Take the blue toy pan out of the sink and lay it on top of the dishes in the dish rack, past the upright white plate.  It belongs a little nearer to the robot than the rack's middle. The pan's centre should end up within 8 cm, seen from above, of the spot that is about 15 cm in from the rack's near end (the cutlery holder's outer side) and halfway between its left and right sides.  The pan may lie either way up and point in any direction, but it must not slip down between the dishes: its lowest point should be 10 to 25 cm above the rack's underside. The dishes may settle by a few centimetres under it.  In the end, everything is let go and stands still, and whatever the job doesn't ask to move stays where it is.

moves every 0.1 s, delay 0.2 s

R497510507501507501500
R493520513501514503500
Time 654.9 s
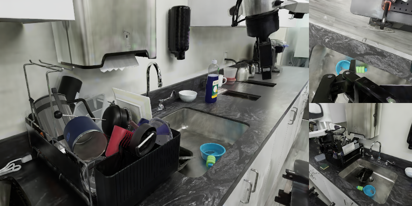C520 R580537397528595509466519408087e653446318

R489531521502521504500
R488539526502525505500
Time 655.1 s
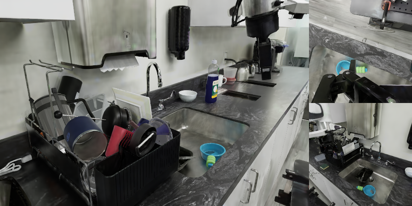C520 R580538397528595509463520409087e653446318

R486542528501527506495
R485543528501528506495
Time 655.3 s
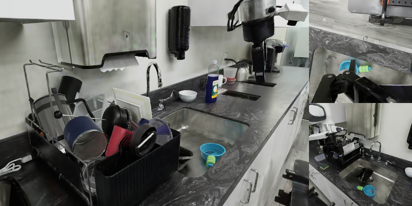C520 R579542400527596508454521414087e649445320

R485541528501529506495
R484540528501529506500
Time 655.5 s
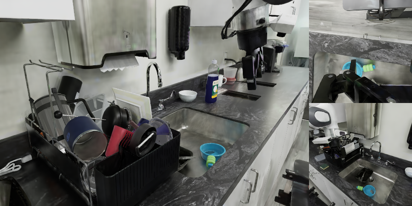C520 R577548404526596506443520421084e644443324

R483538530502529506500
R483537531502529506500
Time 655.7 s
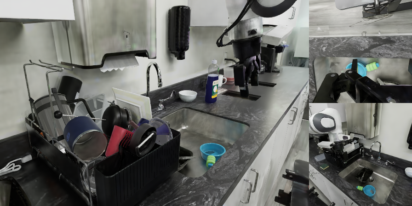C520 R575555407523597504432519430082e639442328

R482538531502529506500
R482538532501529506500
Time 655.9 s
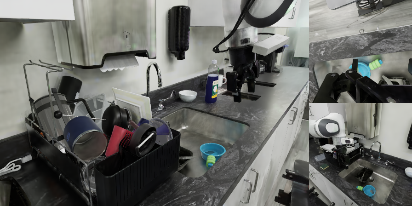C520 R573561411521598502422518440081e635442333

R482539532501529506495
R483539533502528506495
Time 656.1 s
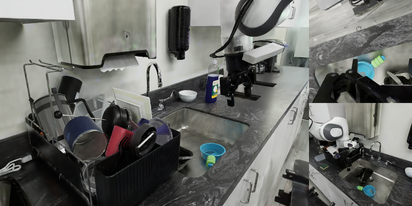C520 R571566414518598501414516452081e630442337

R487528526501520504495
R487529525501520504500
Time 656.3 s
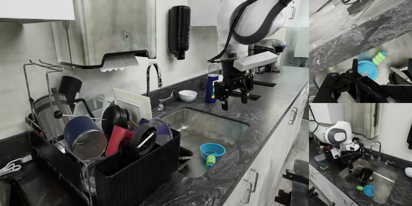C520 R569572418515599499408514464078e625442342

R486531526501522505500
R488526523501518504500
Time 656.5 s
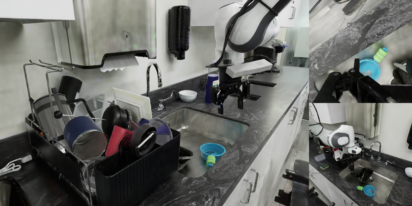C520 R568577421513599499404512474076e621443347

R489531524501520504500
R488535526502523505500
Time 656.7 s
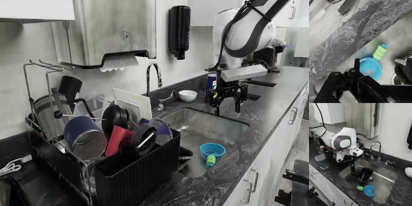C520 R566581424510599498402510484075e618444351

R490528521502518504500
R490532521501520504495
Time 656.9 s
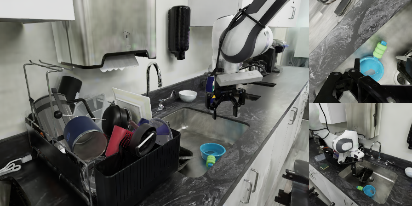C520 R565585426508600498401508493075e615446354

R489535522502522505495
R489539523502525505495
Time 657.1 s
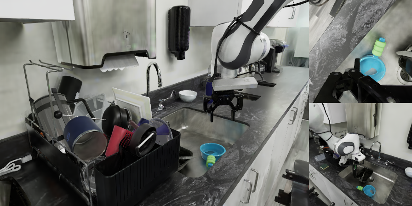C520 R564590429506600498400506503075e612448358

R490543523502525505500
R492547521501518503500
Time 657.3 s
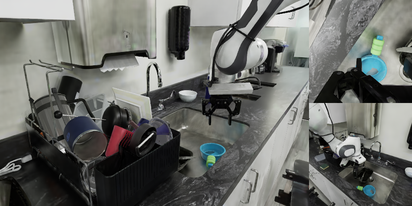C520 R562595431504600499401504513070e609450361

R493546519501511502500
R493542516500506501500
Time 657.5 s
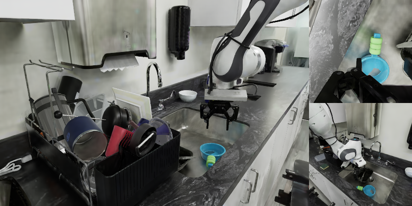C520 R561601433501600500403501525070e605453365

R493534514500503501500
R493527511
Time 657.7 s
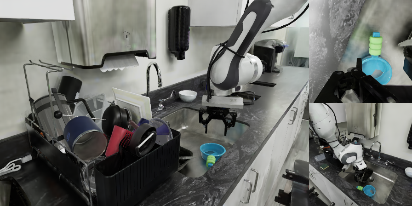C520 R561608435501600500404501529070e602456369

R493522509
R494518507
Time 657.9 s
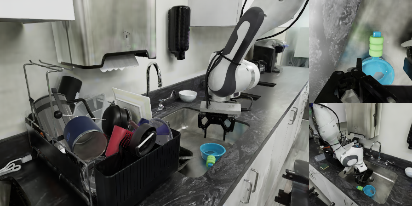C520 R561613436501600500405501530070e599459373

R495515506
R495513506
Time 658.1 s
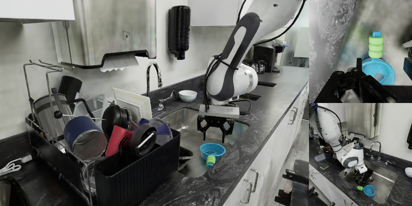C520 R560616437502600500405501530070e597462375

R496512506
R496511505
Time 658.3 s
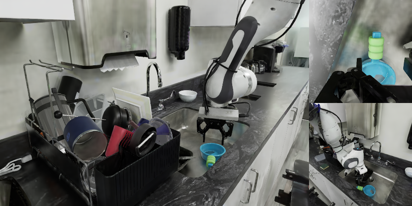C520 R560618437502600500405501530070e596463376

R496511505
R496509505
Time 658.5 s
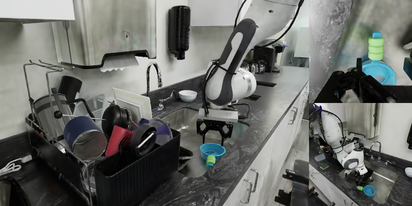C520 R560620437502600500405501530070e596464377

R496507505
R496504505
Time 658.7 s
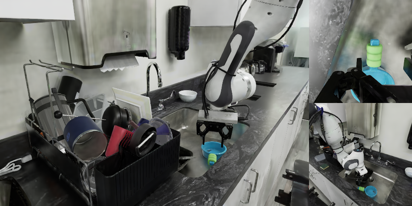C520 R560621437502600500405501531070e595465378

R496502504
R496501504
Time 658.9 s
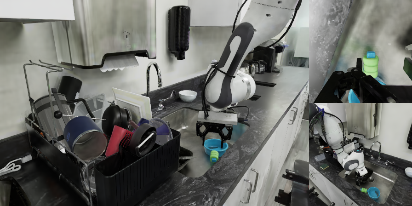C520 R560622437502600500405502531070e595465378

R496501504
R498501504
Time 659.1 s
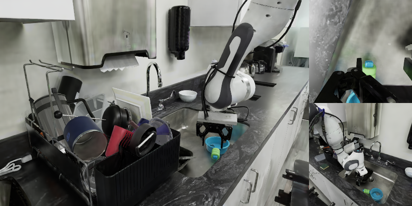C520 R560622437502600500405501531070e595466378

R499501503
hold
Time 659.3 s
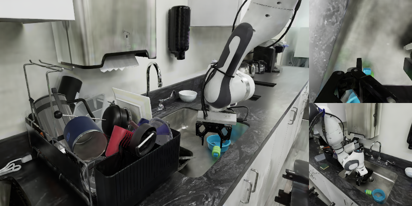C520 R559622438500600500405500531070e595466379

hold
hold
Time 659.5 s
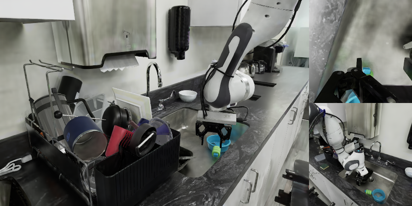C520 R559622438500600500405500531070e595466379

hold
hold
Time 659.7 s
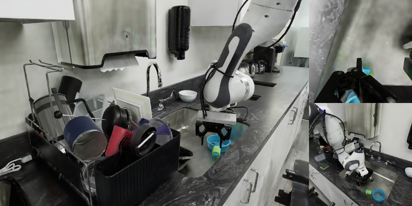C520 R559622438500600500405500531070e595466379

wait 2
R507500510500501500500
R513499521
R520499532500503500500
R523500536
R522501533499503499500
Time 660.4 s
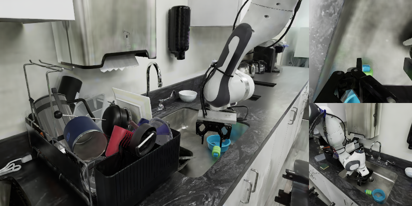C520 R561622443499600501405499532070e596467381

R518502526498502498500
R511502515498501498500
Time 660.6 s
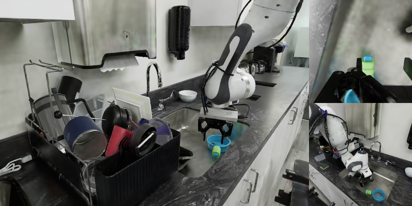C520 R563622447498600502406498533070e598467382

R508501511
R507501509
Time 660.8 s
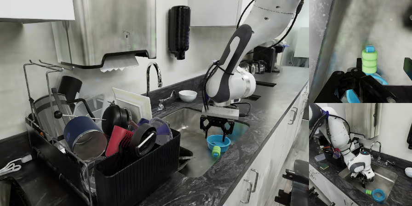C520 R566622452499600502406498535070e599468384

R508500510497501499500
R509500510497501499500
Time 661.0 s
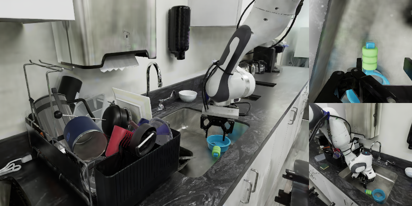C520 R567622453499600502406498535070e599469385

R510499509497501499500
R509500508
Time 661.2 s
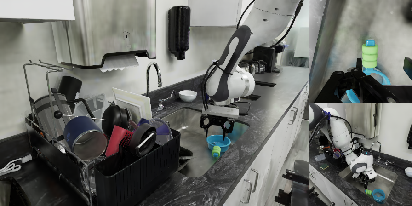C520 R567622455499600502406498535070e599470386

R507500507
R506500506
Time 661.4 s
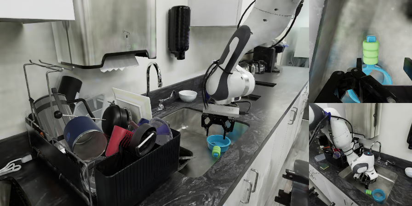C520 R569622457498600502407498535070e600470386

R505500503
R504500501
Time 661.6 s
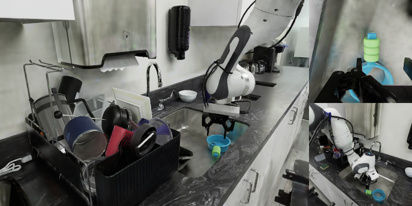C520 R569622458498600502407498536070e600470387

R503500499
R502500498
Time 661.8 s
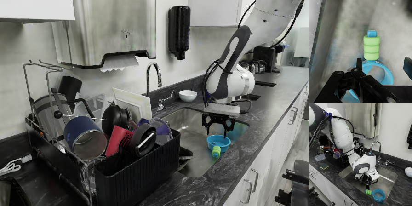C520 R570622459498600502407498536070e600471387

R502500497
R502500497
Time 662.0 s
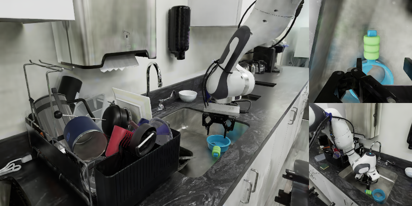C520 R570622459498600502407498536070e600471387

R502499498
R502499500
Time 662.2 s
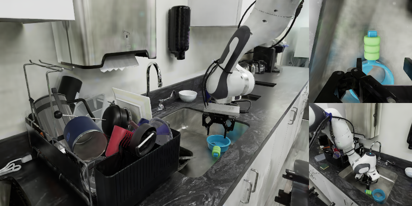C520 R570622459499600501407498536070e600471388

R502499500
hold
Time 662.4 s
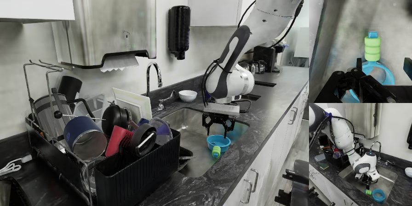C520 R570622459499600500407499536070e600471388

hold
hold
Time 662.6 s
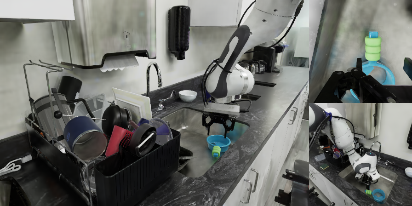C520 R570622459499600499407500536070e600471388

hold
R500511500
R501523499
R501536500
R500543502502499500500
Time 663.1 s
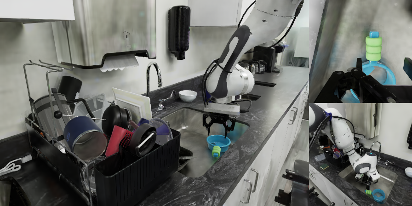C520 R571623458500600499407500536070e600471388

R499537505
R497534505
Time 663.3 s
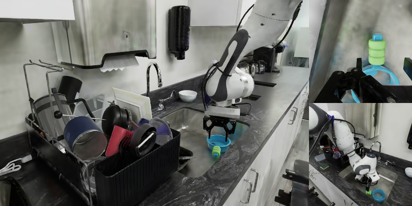C520 R572627457500600498407501535070e599474390

R495528506
R494522506
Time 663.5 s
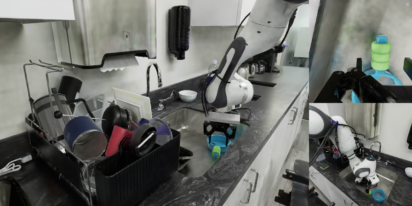C520 R573633457501600498406502535070e598477392

R493519506
R494517505
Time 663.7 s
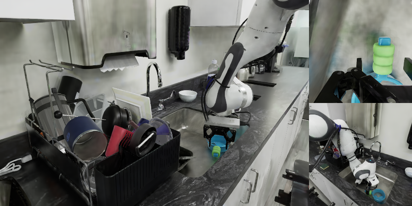C520 R573638457502600498406502535070e596481394

R494515504
R494513504
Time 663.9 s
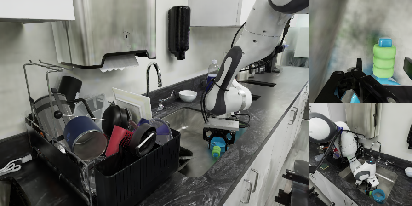C520 R573640457502600498406502535070e596482394

R494512504
R494511504
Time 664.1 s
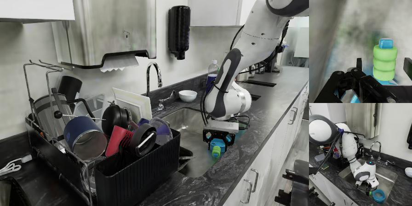C520 R573642457502600498406502535070e595484395

R495511504
R495509504
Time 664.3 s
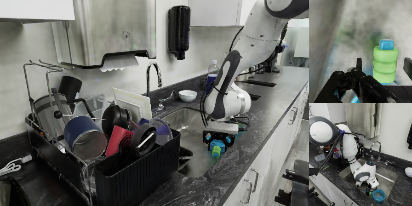C520 R572643458502600498406502534070e595485396

R495506504502500502500
R495504504502500502500
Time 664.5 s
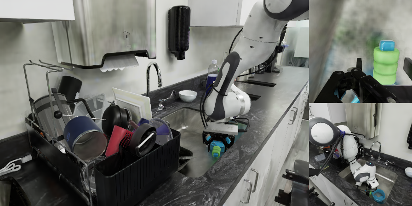C520 R573644458502600498406503534070e595486396

R495502503502500503500
R495502503502501503500
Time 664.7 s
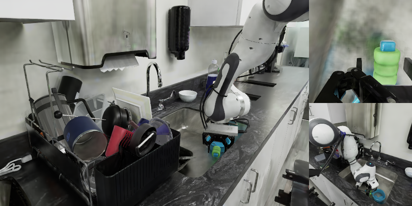C520 R572645458502600498406503534070e595487396

R495502502502501503500
R497502502501501502460
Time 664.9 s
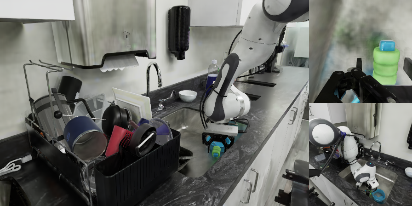C520 R572645458502600499406502534070e595487397

R498501500501500501460
R499501500500500501460
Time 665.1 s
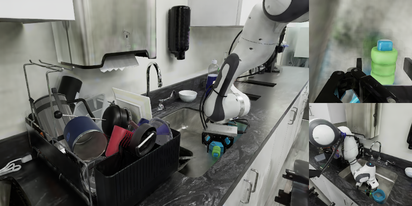C520 R571645458501600499406501535069e595487397

R499500500500500500460
R500500500500500500460
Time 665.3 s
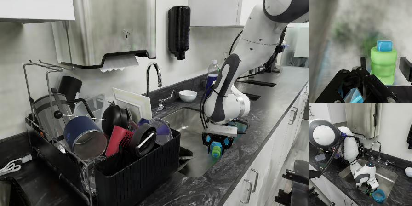C520 R571646459500600500406500535054e595488397

R500499500500500500460
R500499500500500500463
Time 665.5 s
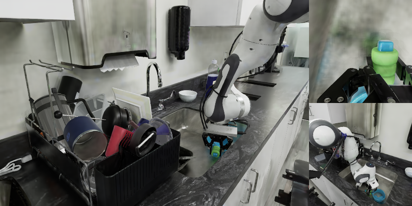C520 R571646458500600500406500535038e596488397

R500499500500500500463
R500499500500500500463
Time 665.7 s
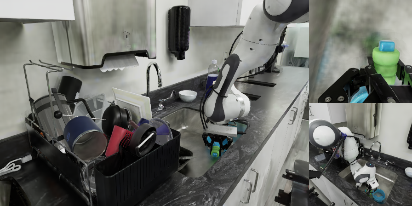C520 R571646458500600500406500535036e596488397

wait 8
R499487500
R497474501
R494453499
R491435495
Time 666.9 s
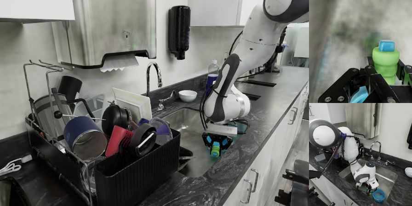C520 R571645459499600500406499535036e596487397

R487424483498499499490
R485419474498498498490
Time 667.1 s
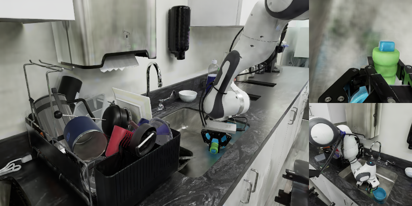C520 R569640461498600502406498535036e596484396

R481422462498496497490
R479427454498496497490
